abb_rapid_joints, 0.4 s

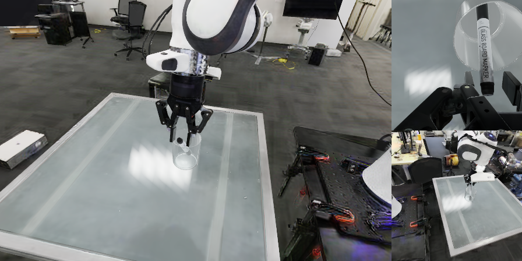R joints 10 18 -7 -127 26 144 -104, 555 52 113, 3 22 -98, -99 11 -1, 40. Camera 447 468 458, 14 -79 -59, -98 -21 5
MoveAbsJ [9.5,18.1,-7.3,-126.9,25.9,144.2,-103.6], vmax, fine, tool0;
g_MoveTo 39.7;

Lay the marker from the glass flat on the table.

g_MoveTo 0.0;
